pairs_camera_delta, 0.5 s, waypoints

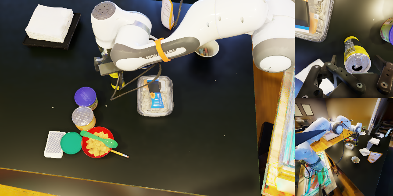R -124 -111 1055, 0 40 91, -96 25 -11, 88. Camera 1011, 1 -46 -89

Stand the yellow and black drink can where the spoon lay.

position x=-4 y=-1 z=+3 rotation rx=+0.1 ry=-0.7 rz=+0.4 grip=-1
